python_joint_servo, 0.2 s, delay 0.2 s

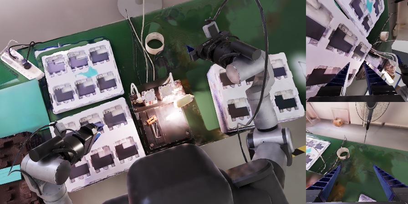R joints -22 -38 -11 -105 -45 67 -98, 539 -325 197, 80 20 -57, 26 -96 3, 103. L joints -8 19 10 -138 51 105 23, 321 144 157, 39 -46 -80, 53 -59 61, 45. Camera 129 -1 1085, 24 -8 -97, -31 -95 0
right.servo_j([-0.387, -0.663, -0.192, -1.835, -0.792, 1.165, -1.704])
right.gripper.move(0.103)
left.servo_j([-0.143, 0.339, 0.183, -2.411, 0.894, 1.829, 0.402])
left.gripper.move(0.045)

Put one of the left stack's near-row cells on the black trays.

left.servo_j([-0.172, 0.364, 0.075, -2.448, 0.900, 1.911, 0.007])
left.gripper.move(0.044)
